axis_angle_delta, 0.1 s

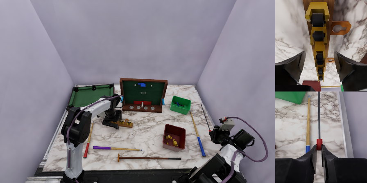R 241 -477 101, 86 -5 -51, -6 -100 0, 13. L 362 121 19, 0 1 -100, 98 -18 0, 69. Camera -96 -5 840, 68 -2 -73, -2 -100 1

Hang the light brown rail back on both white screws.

right position: 0.0 0.0 0.0; gripper: 0.0
left gripper: 3.0
